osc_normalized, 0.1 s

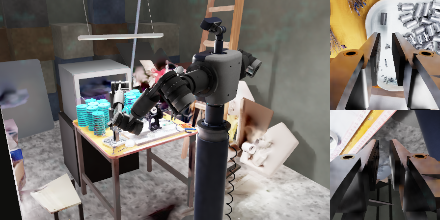R 354 -123 109, -20 50 -84, -93 -36 0, 12. L 559 203 32, 0 0 -100, 98 -18 0, 13. Camera -710 1447 860, 55 -76 -34, -81 -58 0

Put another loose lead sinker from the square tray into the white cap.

[0.000, 0.000, 0.000, 0.000, 0.000, 0.000, 0.65, 0.002, 0.026, -0.059, 0.000, 0.000, 0.000, 0.68]
